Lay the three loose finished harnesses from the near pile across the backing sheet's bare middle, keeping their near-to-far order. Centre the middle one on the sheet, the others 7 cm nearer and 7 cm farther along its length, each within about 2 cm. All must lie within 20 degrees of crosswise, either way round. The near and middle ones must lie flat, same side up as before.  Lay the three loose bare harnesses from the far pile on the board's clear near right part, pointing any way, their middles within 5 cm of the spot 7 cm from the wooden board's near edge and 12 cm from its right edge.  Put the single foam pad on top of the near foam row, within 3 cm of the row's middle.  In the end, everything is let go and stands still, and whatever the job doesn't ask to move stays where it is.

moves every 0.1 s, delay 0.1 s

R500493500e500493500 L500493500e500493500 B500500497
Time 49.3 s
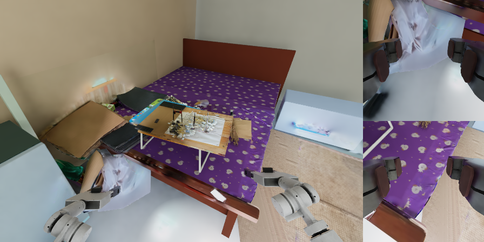C536 R614711411502568574600500497101e619652249 L397731394498569572600503500102e393655232 E500536

R501488498e499486499 L500488498e499486499
R501484498e499483499 L500484498e499482499
R501483499e500483500 L500484499e499482499
R501483499e500483500 L500484499e499482500
R501483499e500482499 L500483499e499482499
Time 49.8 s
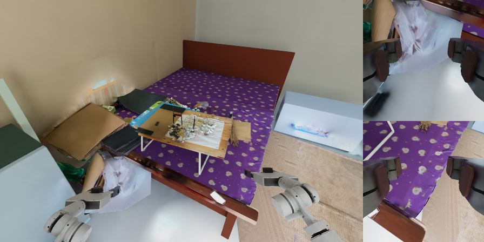C536 R611712412503568573600500495101e614653250 L394731398499569572600503499102e388656236 E500536

R501483498e500482499 L500483499e500482500
R501483498e499483499 L500483499e500482499
R501484499e499483500 L500483499e499483500
R500484499e500482500 L500483499e499482500
R501483499e500482500 L500483500e500482500
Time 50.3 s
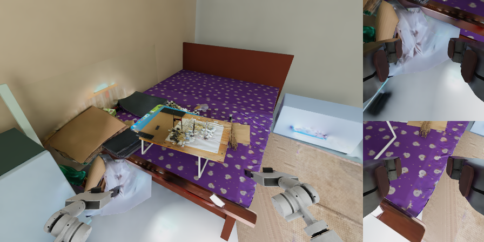C536 R611710414503568574600500496101e616652253 L394730398498569572600503500102e389655236 E500536

R501483499e499482500 L500483500e500482500
R501483499e499483499 L500483499e500482499
R501483499e500483499 L500483499e499483499
R501483499e500483499 L500483499e499482500
R501483498e500482499 L500483499e500482499
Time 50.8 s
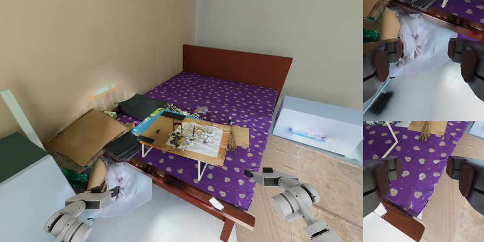C536 R612704413503568574600500496101e617645251 L395724397498569572600503500102e390648235 E500536

R500483498e500482499 L500483499e500482500
R501484499e499483500 L500483499e499482500
R501485499e499484500 L500485499e499484500
R501491499e500491499 L500492499e500490500
R501497499e500497500 L500498499e500497500
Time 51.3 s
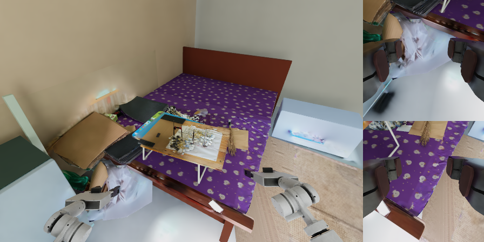C535 R609708414503568574600500496101e613649252 L392728398498569572600503499102e386652236 E500536

Re500500499 Le499499500
Re499500499 Le499499500
Re499500499 Le500499500
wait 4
L496486496497507502500
L493473492494513503500
L486457487492520506500
L479443484490527508500
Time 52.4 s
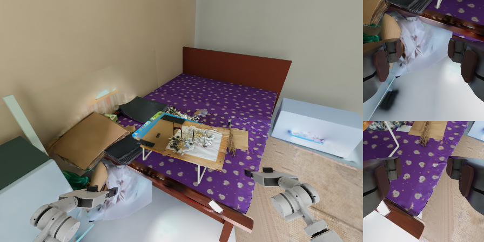C535 R609708414503568574600500496101e613649252 L390722394506575566599505485102e373649240 E500536

L478443482487530506500
L480461491494516505500
L479458491496515506500e613540545
L486452476491524505500e566511562
L486437474488529504500e493466571
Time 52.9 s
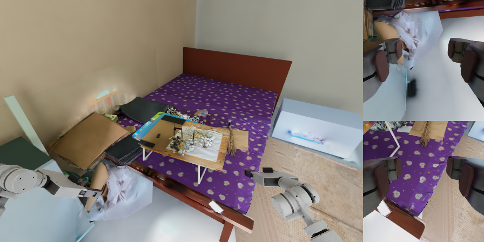C535 R609708414503568574600500496101e613649252 L380701383520587544581510443102e359640260 E500536

L473440477492522505500
L466446473495516505500
L466451469496512503500
L466456467496509503500
L465457465496509503500e478473511
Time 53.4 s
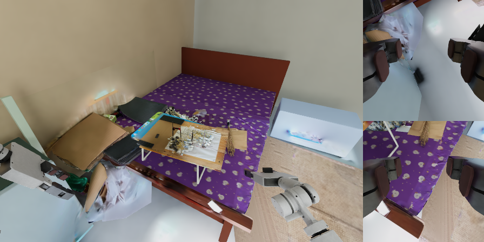C535 R609708414503568574600500496101e613649252 L366673366526594523556505417102e348623281 E500536

L464459464496510503500e479472509
L465462464497509503500
L464464463497509503500
L472474471497507502500
L478480478498504501500
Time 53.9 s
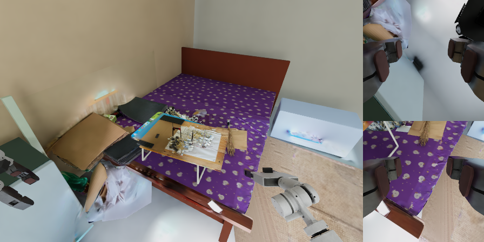C535 R609708414503568574600500496101e613649252 L348654346524596511540501408102e337609284 E500536

L489490489
L497497498
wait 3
B505500494
B510500489
B515500483
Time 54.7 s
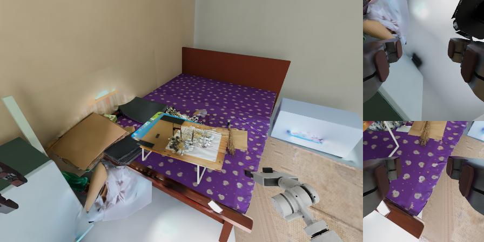C535 R609708414503568574600500496101e613649252 L344650342524597509538500407102e333605284 E500536

B518501481
B520501478
B520501477
B520501477
B520501477
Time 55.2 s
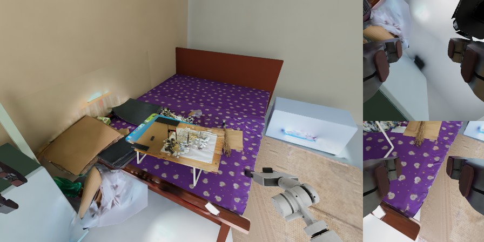C535 R610710414503568574600500496101e613651252 L344651343524597509537500407102e333607284 E500536

B520501477
B519501476
B519501476
B519501476
B520501476
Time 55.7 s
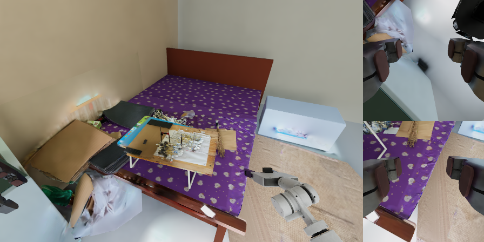C536 R608708415503568574600500496101e612649253 L342650344524597509538500407102e332605285 E500536

B520500476
B520500476
B520500476
B520500476
B520500476
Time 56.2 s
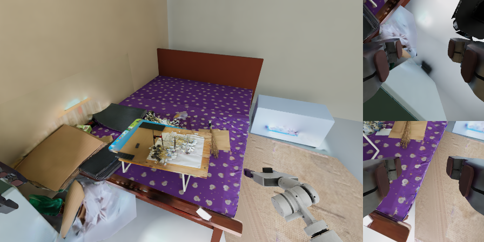C536 R610710414503568574600500496101e615651252 L345651342524597509538500407102e335607283 E500536

B520500476
B520500476
B520500476
B520500477
B519499477
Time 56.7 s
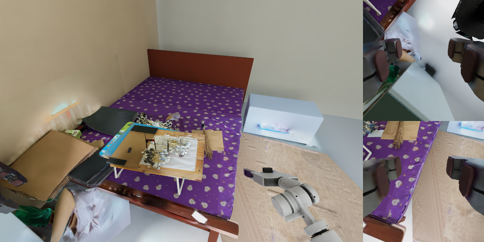C535 R611708416503568574600500495101e614649255 L345649347524597509537500407102e334605288 E500536

B519499477
B519499476
B520500476
B520500476
B520500476
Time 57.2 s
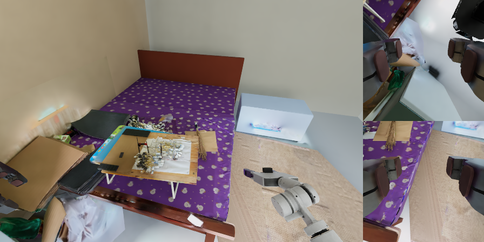C536 R611711414503568574600500496101e615652252 L345652343524597509538500407102e335608284 E500536

B520500476
B520500476
B520500477
B520500476
B520500476
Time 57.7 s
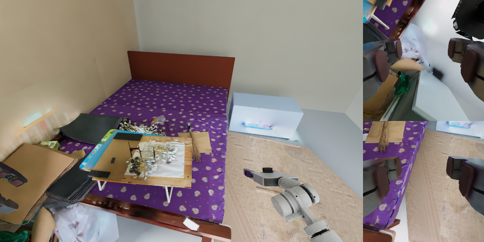C535 R610705418502568574600500496101e615646256 L345647345524597509538500408102e335602286 E500536

B520500476
B520500476
B520500476
B520500477
B520500477
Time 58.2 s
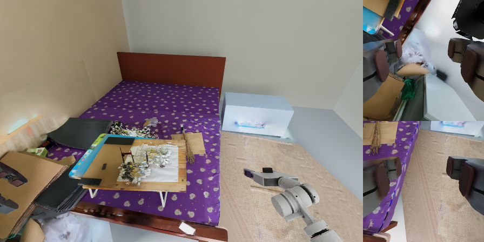C535 R609709415504568573600500495101e611650253 L343651346524597509537500407102e332606287 E500536

B520500476
B520500476
B520500476
B520500476
B520500476
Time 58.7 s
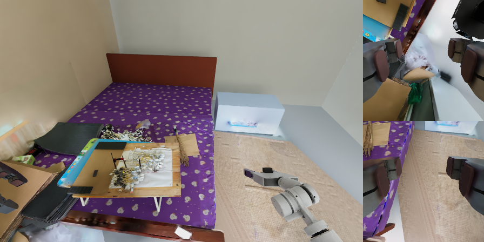C536 R610707417503568574600500496101e613648255 L344648346524597509537500407102e333604288 E500536

B520500476
B520500476
B520500477
B520500477
B520500476
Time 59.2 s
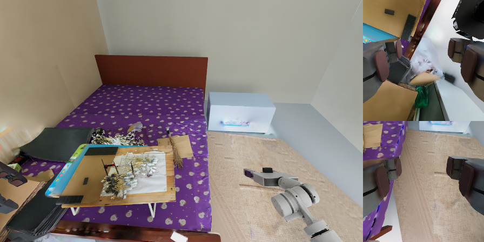C537 R608715412503568574600500495101e612656251 L343656342524597509537500407102e332612283 E500536

B520500476
B520500476
B520500476
B520500476
B520500476
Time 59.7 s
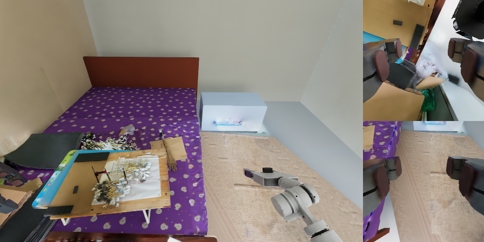C535 R611710416503568574600500496101e615651254 L345652344524597509538500407102e335607285 E500536

B520500477
B519500477
B519500476
B519500476
B520500476
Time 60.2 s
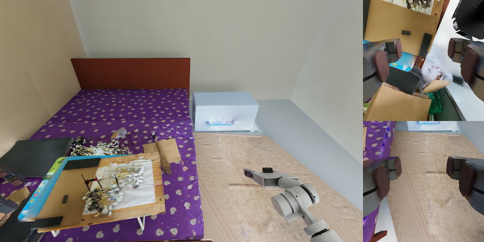C535 R610709416503568574600500496101e614650254 L345651345524597509538500407102e334606286 E500536

B520501476
B520501476
B520501476
B520500476
B520500477
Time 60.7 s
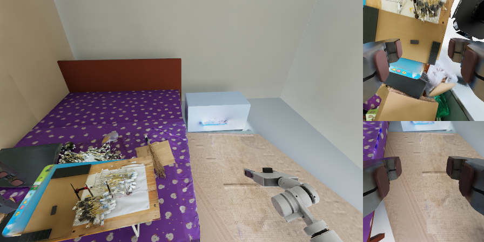C535 R613708417502568574600500497101e618649255 L348649343524597510539500408102e338605284 E500536

B515500482
B510500488
B505500493
hold
hold
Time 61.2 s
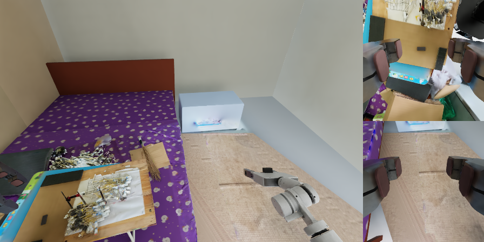C536 R610711414503568574600500496101e614652253 L345653343524597509538500407102e334608285 E500536

hold
hold
hold
E723572
E723572
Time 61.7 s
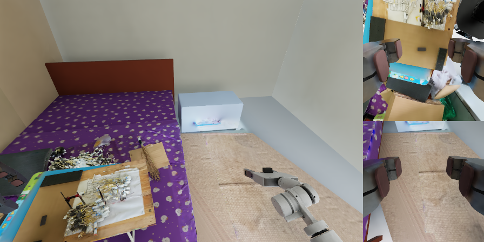C536 R610711415503568574600500496101e614652253 L345653343524597509538500407102e334608285 E504537

E680528
E609502
E537501
E505500
hold
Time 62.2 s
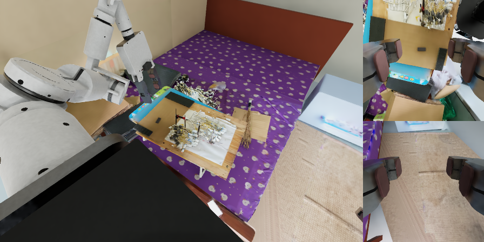C550 R702706280554568550568500427101e592647162 L463647415523597490462500407102e414603380 E544550

hold
L503515499501502502491
L506530499503504505491
L509548496504507508489
L511559496504508509486
L510563495504508510484
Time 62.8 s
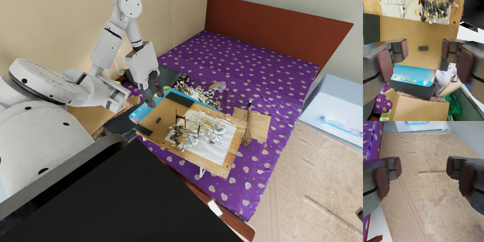C550 R702706280554568550568500427101e592647162 L466662415515599494456501410078e414609377 E544550

L509563495504508510489
L506557495503506507500
L504551496501503504494
L502541497500501501494e500518484
L499534498e500516485
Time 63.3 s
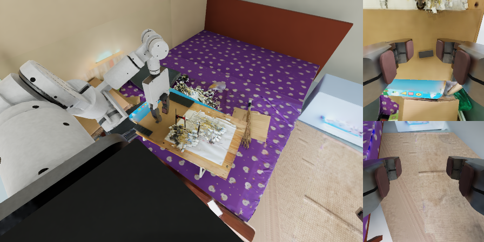C550 R702706280554568550568500427101e592647162 L471691415503600499447501415057e414619370 E544550

L500519498
L499505498
hold
hold
hold
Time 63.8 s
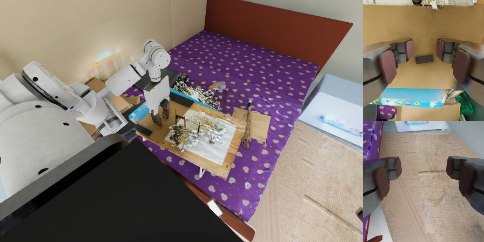C550 R702706280554568550568500427101e592647162 L470698414503600498447500415059e414623366 E544550

hold
hold
hold
hold
hold
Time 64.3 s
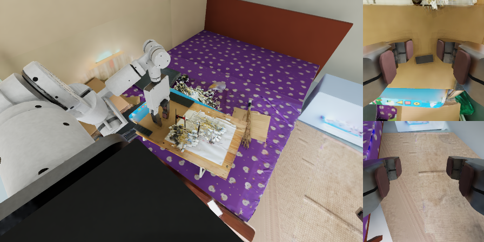C550 R702706280554568550568500427101e592647162 L470698414503600498447500415058e414623366 E544550

hold
hold
hold
hold
hold
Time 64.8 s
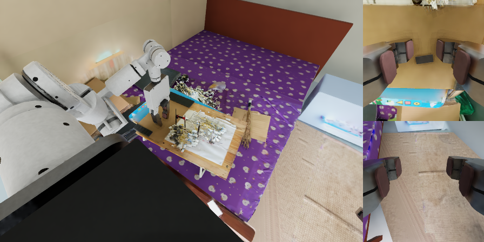C550 R702706280554568550568500427101e592647162 L470698414503600498447500415057e414623366 E544550

hold
hold
hold
hold
hold
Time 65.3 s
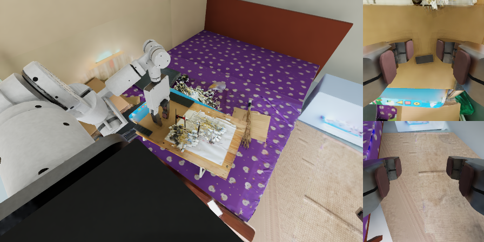C550 R702706280554568550568500427101e592647162 L470698414503600498447500415058e414623366 E544550

hold
hold
hold
hold
hold
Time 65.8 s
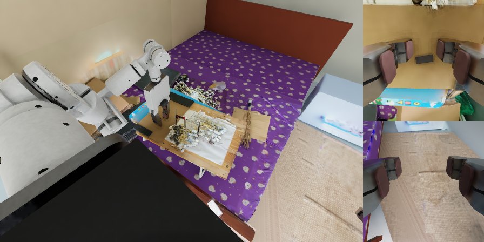C550 R702706280554568550568500427101e592647162 L470698414503600498447500415059e414623366 E544550

hold
hold
hold
hold
hold
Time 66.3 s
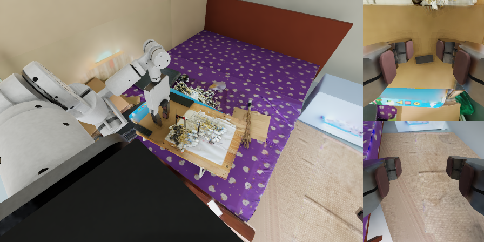C550 R702706280554568550568500427101e592647162 L470698414503600498447500415058e414623366 E544550

L499501499500500500476
L499502500500500500475
L499503500
L500503500500500501505
L500502500
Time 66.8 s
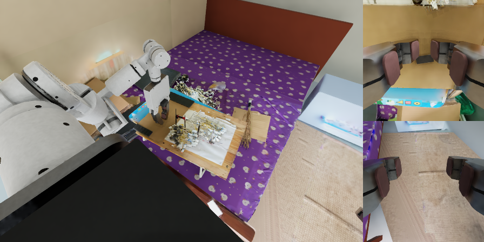C550 R702706280554568550568500427101e592647162 L470698414502600499447500415034e414623366 E544550

L500502499
L500503500e505505495
L499503500e506506495
L501502499
L500502500500500500491
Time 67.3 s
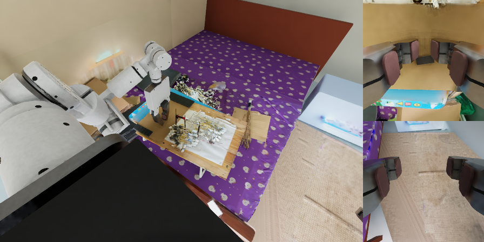C550 R702706280554568550568500427101e592647162 L470700414502600499447500415033e415624365 E544550

L500502500500501500493
L500502500
L500502500
L499503499e505505495
L499503499e506506495
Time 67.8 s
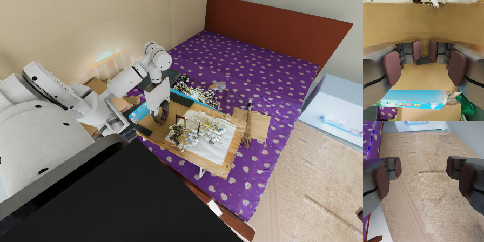C550 R702706280554568550568500427101e592647162 L470700414502600499446500416025e416625365 E544550

L501502499
L500502500
hold
hold
L500501500
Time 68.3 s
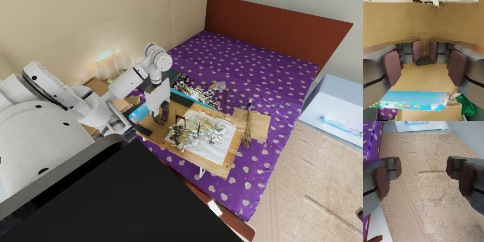C550 R702706280554568550568500427101e592647162 L470701414502600499446500416025e417626363 E544550

L500502500e506504496
L500502500e506505495
L501501499
L500501500
L500502500
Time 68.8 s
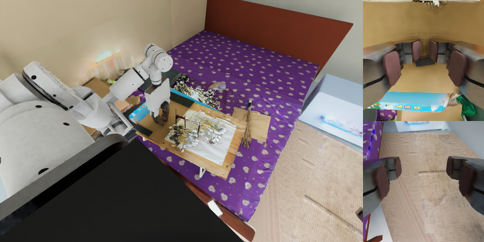C550 R702706280554568550568500427101e592647162 L470702414502600499446500416025e418627362 E545550

hold
L500501500
L500502500e506504496
Le507504496
L500500500
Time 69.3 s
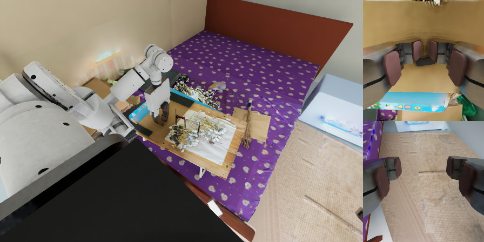C550 R702706280554568550568500427101e592647162 L470703414502600499446500416025e419628361 E545550

L500500500
L501500499
hold
L500499500
L500498500
L497499502
L494500504
L490500507
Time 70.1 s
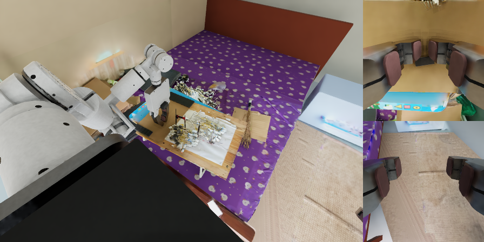C550 R702706280554568550568500427101e592647162 L470703414502600499446500416025e420628361 E545550

L486500509e497500500
L482500511e496499500
L482501512
L482500512
L482500511
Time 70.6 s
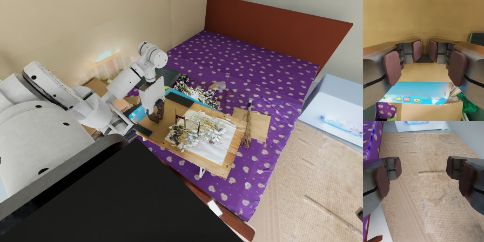C550 R702706280554568550568500427101e592647162 L462702419502600498446500416025e417627362 E545550

L486500509
L489500506
L495501503
hold
hold
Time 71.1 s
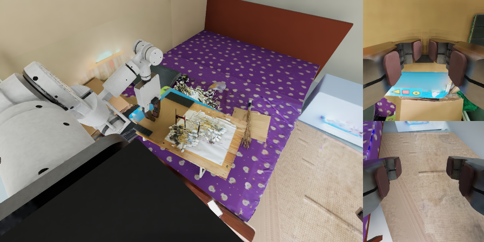C550 R702706280554568550568500427101e592647162 L456702423502600498446500416025e414626363 E545550

hold
L499500503500491500500
L498500505500482500500
L497500506500475500500
L496500508500471500500
L495500508500468499500
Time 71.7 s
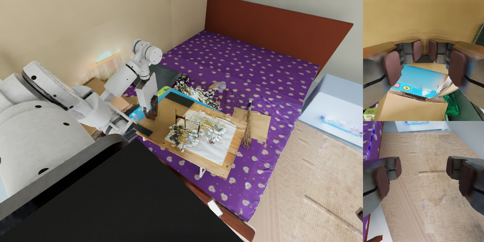C550 R702706280554568550568500427101e592647162 L454703425502600499473500404025e417627362 E545550

L494500508500467499500
L493500506500466500500
L492500505500465500500
L492500504500466500500
L491500503500466500500
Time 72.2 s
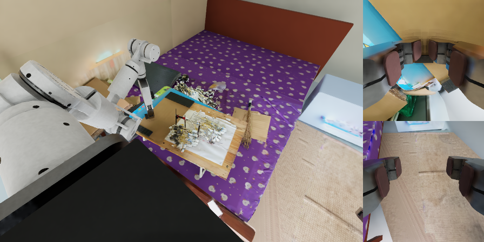C550 R702706280554568550568500427101e592647162 L450703429502600501538500407025e425629359 E545550

L492500501500468499500
L492500499500470499500
L493501499500475500500
L495501499500481500500
L499498500500490499500
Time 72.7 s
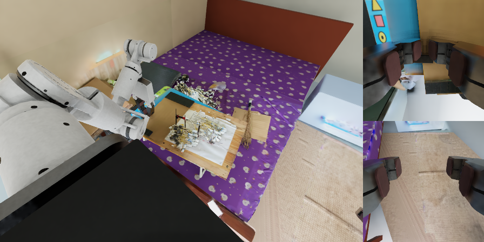C550 R702706280554568550568500427101e592647162 L445703429501600502581500441025e432631356 E545550

L502496501
L501491501500508500500
L500487501500516500500
L495491501500528501509
L490497500500539501509
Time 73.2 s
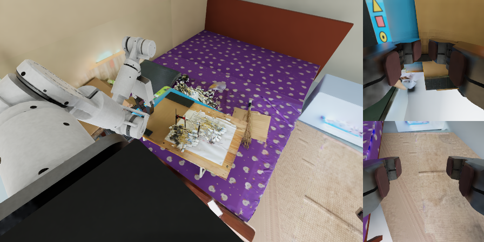C550 R702706280554568550568500427101e592647162 L445699429502600501572499431028e431630358 E545550

L486500498500545502508
L486501498500548502508
L485501498500549502507
L485500498500549501509
L485500499500546501506
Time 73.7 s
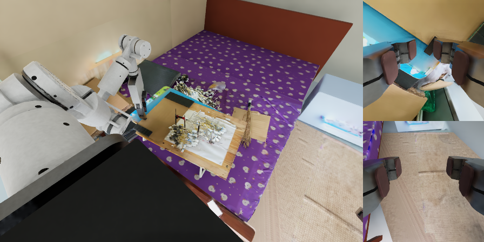C550 R702706280554568550568500427101e592647162 L440699428501600500491500400045e414626361 E544550

L486500499500542502507
L492500499500523501500
L496500500500504501500
hold
hold
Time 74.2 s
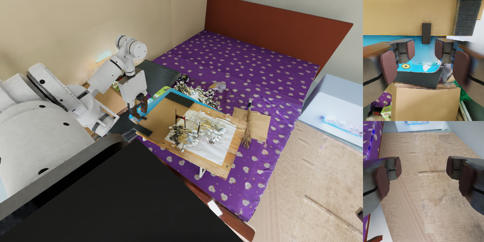C550 R702706280554568550568500427101e592647162 L435699427500600499446499416050e403622363 E544550

hold
hold
hold
hold
hold
